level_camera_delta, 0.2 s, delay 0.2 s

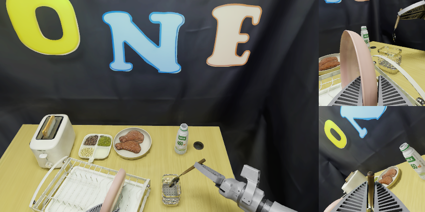R 176 715 463, -71 16 69, 58 68 45, 11. L -145 827 347, 64 32 70, 72 8 -69, 29. Camera 963, 2 66 75, 100 -3 0

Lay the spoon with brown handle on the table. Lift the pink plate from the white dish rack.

R537531452458524514489 L491489504496501483471
